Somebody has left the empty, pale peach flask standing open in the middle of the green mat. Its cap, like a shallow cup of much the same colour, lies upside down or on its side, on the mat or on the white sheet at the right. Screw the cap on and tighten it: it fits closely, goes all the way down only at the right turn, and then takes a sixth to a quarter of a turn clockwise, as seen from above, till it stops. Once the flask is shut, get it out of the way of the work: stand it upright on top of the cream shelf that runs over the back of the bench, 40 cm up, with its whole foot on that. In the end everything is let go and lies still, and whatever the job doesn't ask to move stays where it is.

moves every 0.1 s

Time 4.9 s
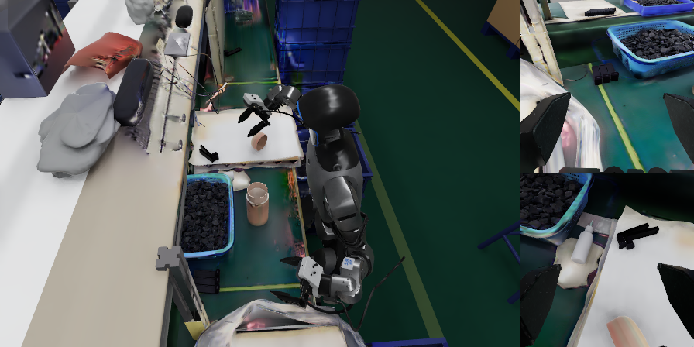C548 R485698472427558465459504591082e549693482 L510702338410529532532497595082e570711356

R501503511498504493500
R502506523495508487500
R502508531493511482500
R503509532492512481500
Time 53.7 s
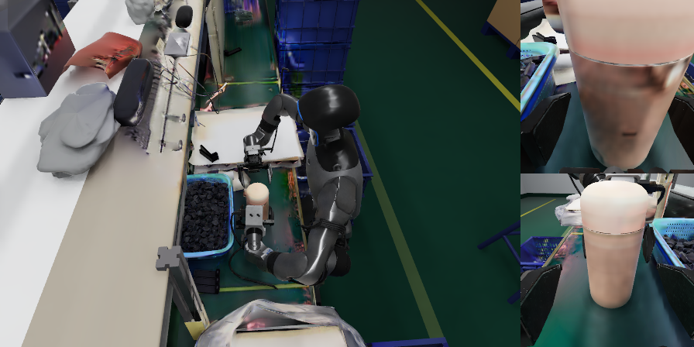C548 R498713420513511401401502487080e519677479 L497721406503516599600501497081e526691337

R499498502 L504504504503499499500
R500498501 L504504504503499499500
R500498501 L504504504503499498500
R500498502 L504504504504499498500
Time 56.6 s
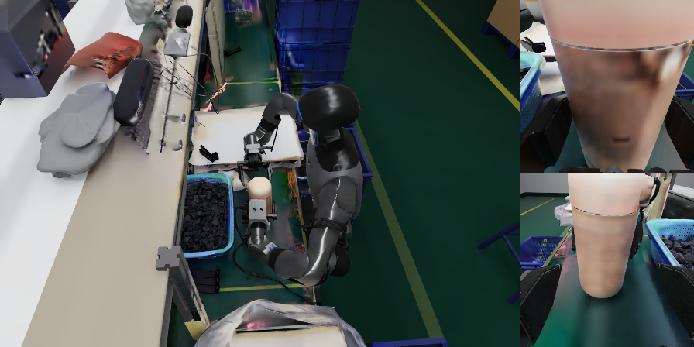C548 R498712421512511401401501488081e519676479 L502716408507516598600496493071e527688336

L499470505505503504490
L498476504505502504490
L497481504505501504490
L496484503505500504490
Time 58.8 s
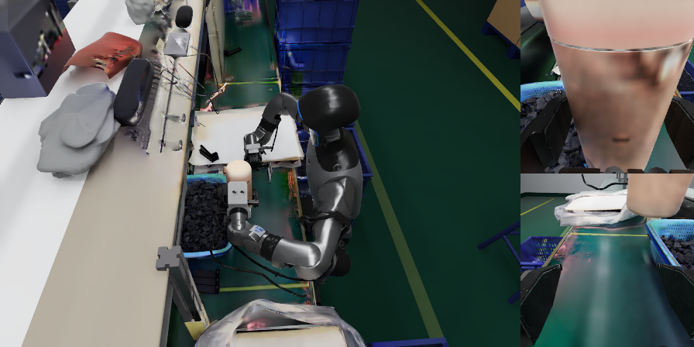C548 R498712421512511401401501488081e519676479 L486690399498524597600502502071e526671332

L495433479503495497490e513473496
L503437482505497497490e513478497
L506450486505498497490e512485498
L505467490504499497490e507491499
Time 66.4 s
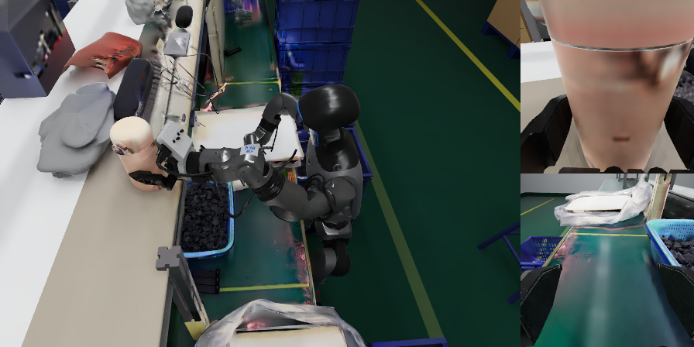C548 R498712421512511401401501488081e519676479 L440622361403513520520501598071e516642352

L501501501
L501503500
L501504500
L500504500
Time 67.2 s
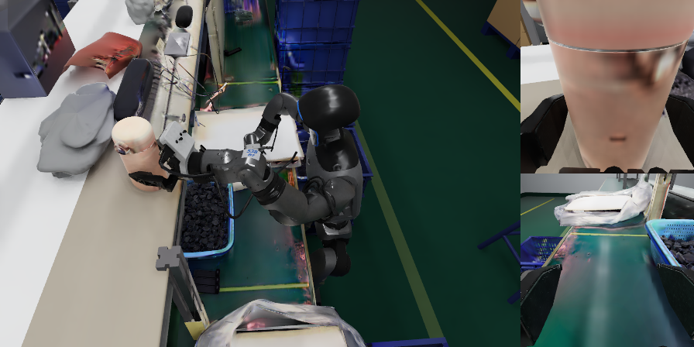C548 R498712421512511401401501488081e519676479 L440622362403510521521501598080e516644350

L499504498
L499504498
L499504498
L499503499
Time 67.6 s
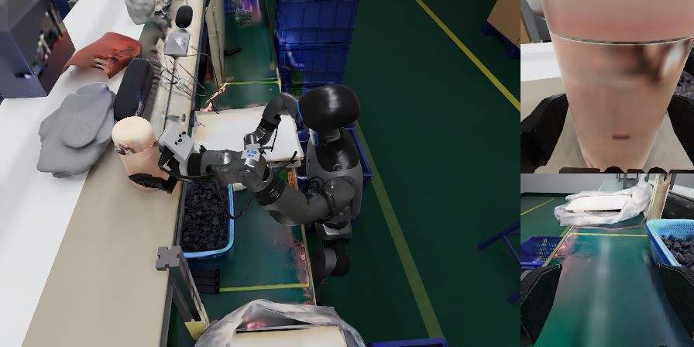C548 R498712421512511401401501488081e519676479 L440623362403511521521500598081e516644350

hold
hold
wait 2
L501499500e501500499
L504498499502501502500e501504494
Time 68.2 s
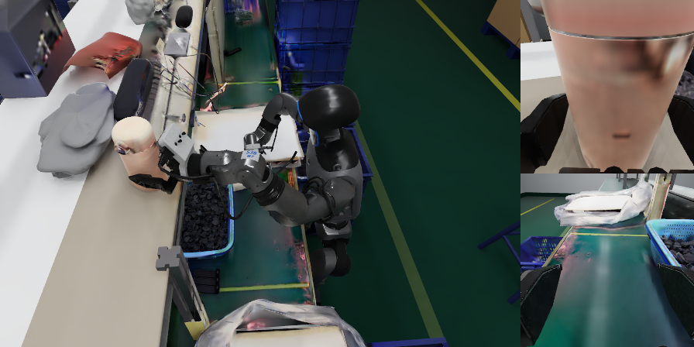C548 R498712421512511401401501488081e519676479 L440623361403511521521500598081e516645349

L508497498503502505500e503510488
L514494499504503508500e504516482
L521489500504503510500e507518480
L527486499503502512500e510518480
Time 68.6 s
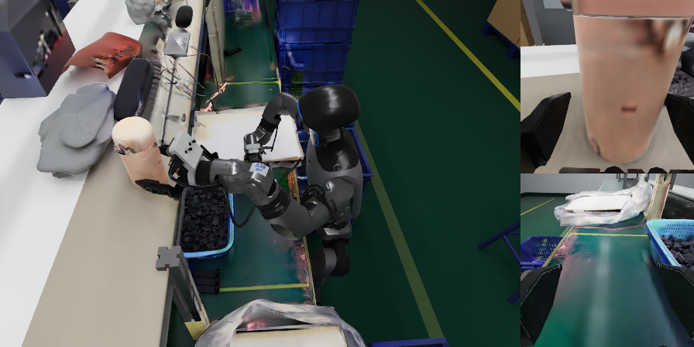C548 R498712421512511401401501488081e519676479 L445623359402504522521498598081e518650343

L531486496502500512500e512518480
L532487499501500512500e513515482
L528489503500501510500e511511487
L519492503500501506500e508506492
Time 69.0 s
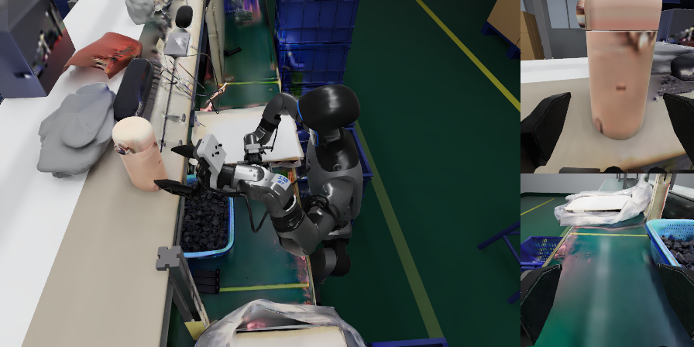C548 R498712421512511401401501488081e519676479 L454621358402493521521500598081e522656338

L510494502500501503500e503502497
L504497499
L501498498
hold
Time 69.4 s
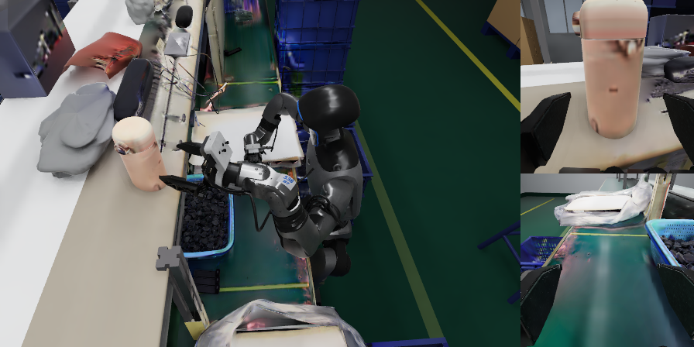C548 R498712421512511401401501488081e519676479 L456619359403491522522501598081e523656337

L500500498
L499500498
hold
L499501498
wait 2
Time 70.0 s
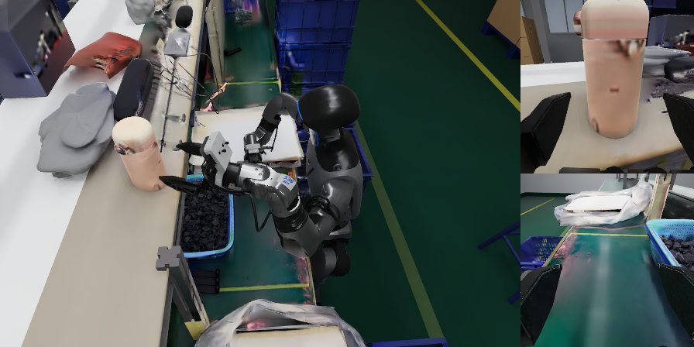C548 R498712421512511401401501488081e519676479 L456619358403491522522500598081e523656337

hold
hold
hold
hold
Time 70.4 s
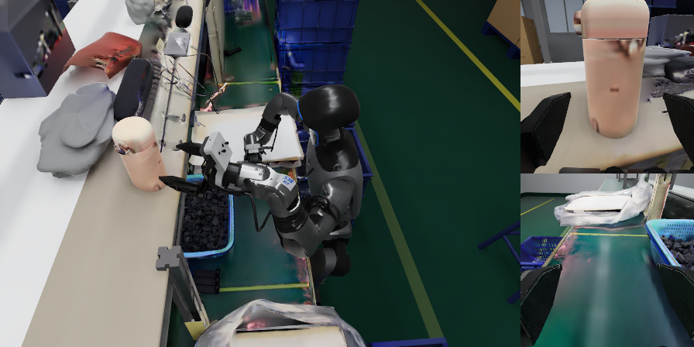C548 R498712421512511401401501488081e519676479 L456619358403491522522500598081e523656337

hold
hold
hold
hold
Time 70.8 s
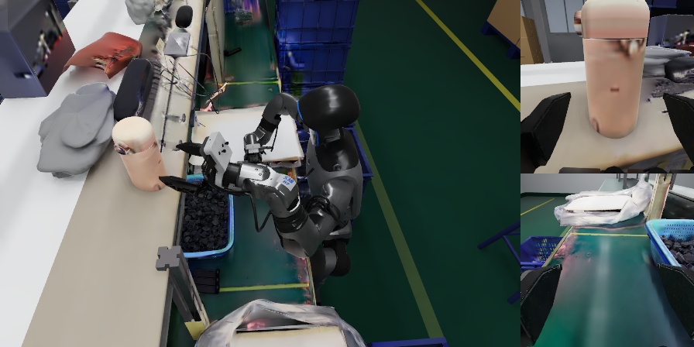C548 R498712421512511401401501488081e519676479 L456619358403491522522500598081e523656337

hold
hold
hold
hold
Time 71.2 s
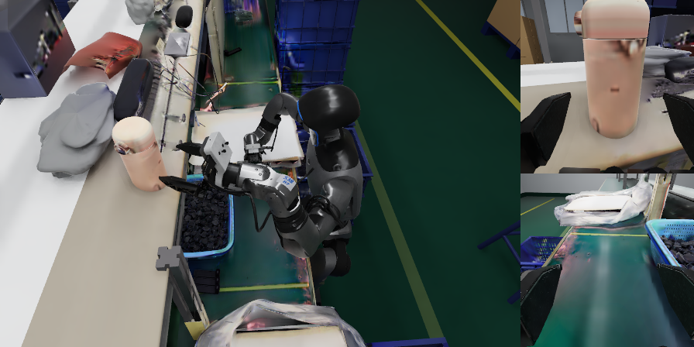C548 R498712421512511401401501488081e519676479 L456619358403491521522500598081e523656337

done
